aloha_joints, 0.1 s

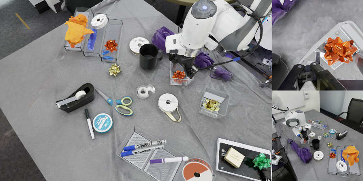R joints -29 23 7 -140 -11 162 -11, 447 -164 49, -1 -1 -100, 4 100 -1, 67. Camera 902 52 777, -31 -34 -89, -74 67 0
[-0.505, 0.395, 0.126, -2.443, -0.199, 2.829, -0.195, 0.76]

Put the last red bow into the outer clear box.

[-0.554, 0.241, 0.187, -2.500, -0.129, 2.737, -0.248, 0.75]
